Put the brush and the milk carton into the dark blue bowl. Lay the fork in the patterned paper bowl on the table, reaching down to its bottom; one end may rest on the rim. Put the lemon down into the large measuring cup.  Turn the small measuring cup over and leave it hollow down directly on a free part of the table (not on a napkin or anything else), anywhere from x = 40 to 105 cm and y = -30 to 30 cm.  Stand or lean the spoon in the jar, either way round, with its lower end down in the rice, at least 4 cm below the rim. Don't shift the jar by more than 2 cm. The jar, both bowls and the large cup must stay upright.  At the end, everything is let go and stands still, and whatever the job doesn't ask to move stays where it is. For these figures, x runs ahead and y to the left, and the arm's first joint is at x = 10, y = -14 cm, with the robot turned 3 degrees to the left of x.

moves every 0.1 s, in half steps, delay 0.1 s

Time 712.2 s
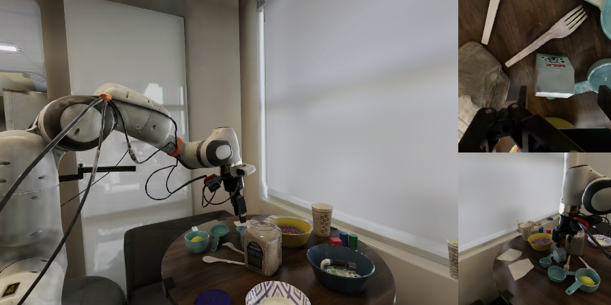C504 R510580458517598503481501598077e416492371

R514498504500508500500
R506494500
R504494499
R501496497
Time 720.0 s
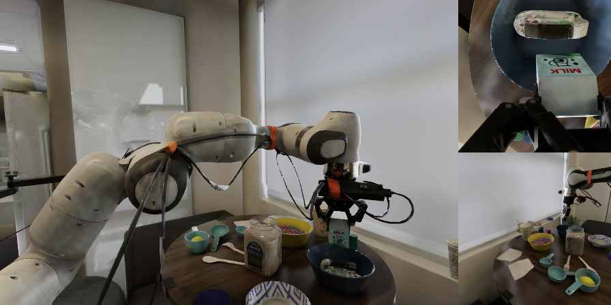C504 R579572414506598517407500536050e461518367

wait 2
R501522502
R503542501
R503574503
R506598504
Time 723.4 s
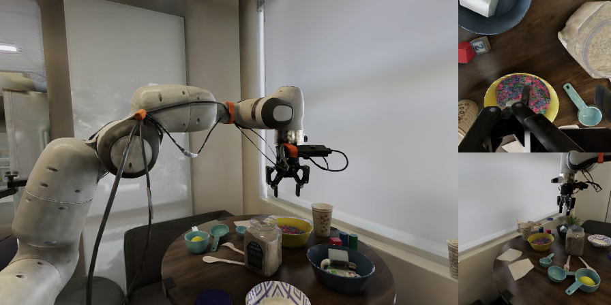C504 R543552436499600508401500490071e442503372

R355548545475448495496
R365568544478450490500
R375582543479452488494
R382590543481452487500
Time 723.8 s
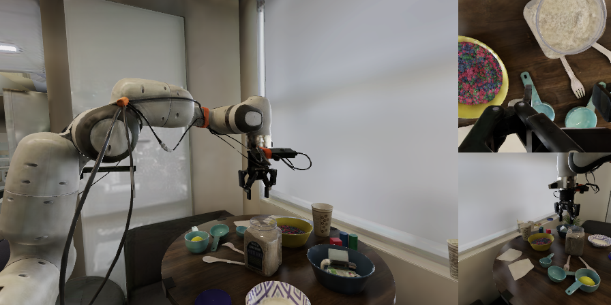C504 R521558447499600499407498463067e429496372

R402588534483456487500
R423584527486458488500
R452578516489464487500
R474574511492468488500
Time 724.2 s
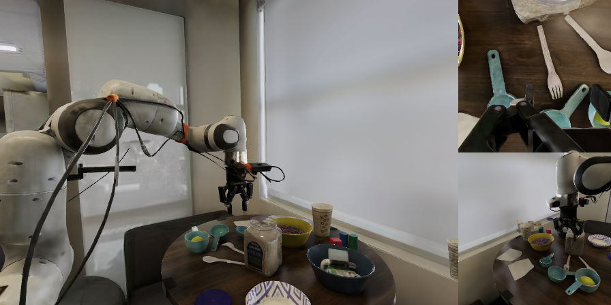C504 R504572453503600492417498444064e420493372

R492572507492470488500
R500570506492472490500
R505566509494474489500
R508562512494474489500
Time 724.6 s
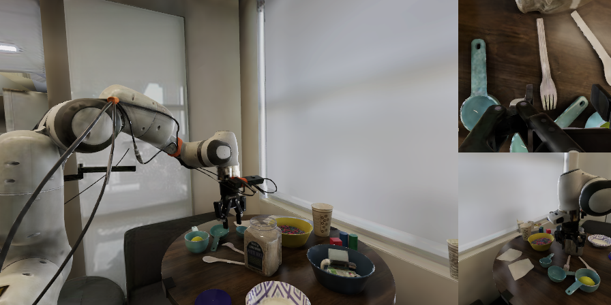C504 R501585452507599489426498433064e418493372

R509538516495482491500
R510516518498488494500
R514500523499492496500
R516492524501494496500
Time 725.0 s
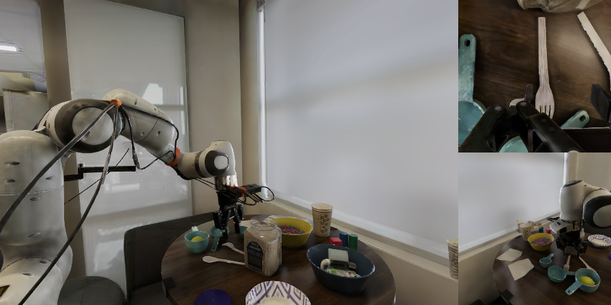C504 R500593451510599488431498428064e418493372

R516492524501496496500
R516492524501496496500
R513492521
R511494520
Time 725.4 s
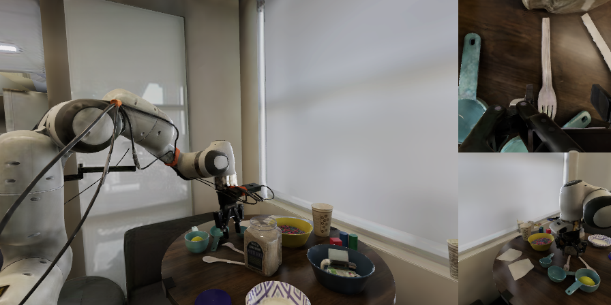C504 R501592452512599488432500427064e418493372

R507498515
R504502507
hold
hold
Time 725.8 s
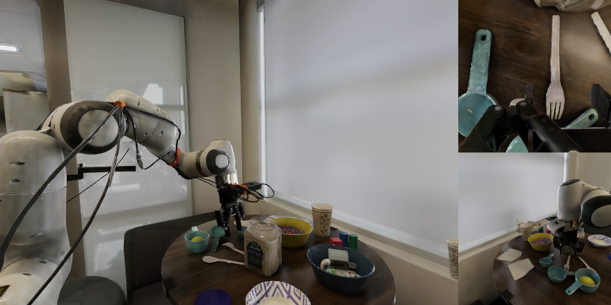C504 R502592455513599489433500426064e420493373

R498498494
R498496494
R498496494
R496498493
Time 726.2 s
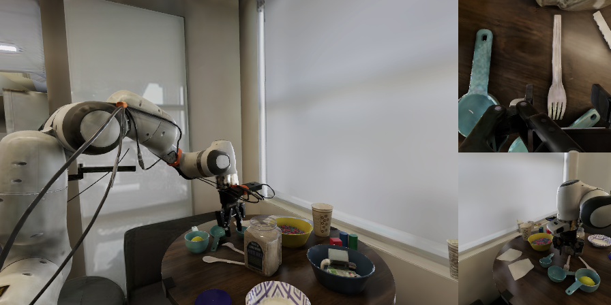C504 R502592455512599489433500426064e420493373

R496498493
R496498495
R497498497
R499498496
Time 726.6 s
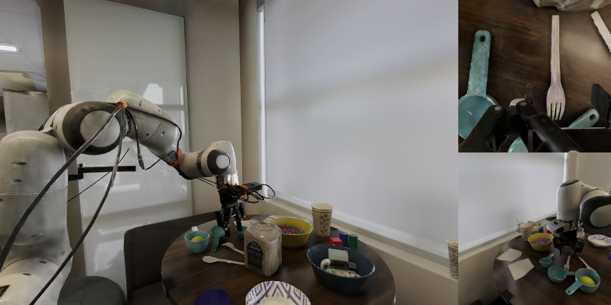C504 R502592455512599489432500426064e420493373

R499498496
R499498498
R503516495499498498477
R506536494499494498477
R508558491500494500479
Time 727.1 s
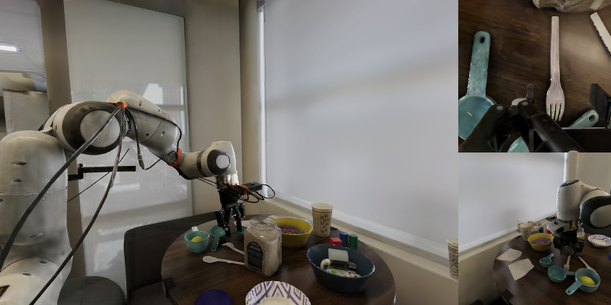C504 R502592454512599488433500426057e420493373

R509574495502496499489
R513576500
R513572502
R512552504
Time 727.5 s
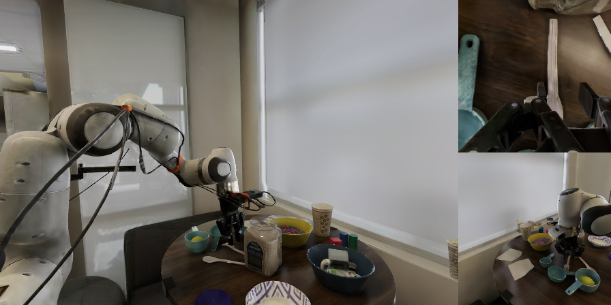C504 R502600452512598486434498425041e422494374

R509534508
R509520508
R507514508
R507512508
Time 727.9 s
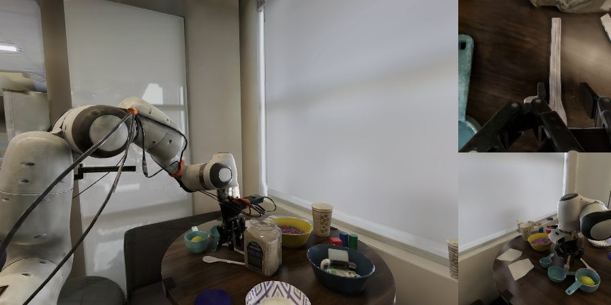C504 R503603452512598487434498425041e424495374

R507512508
R506512504504500499460
R503512503502500499460
R501508504500500500461
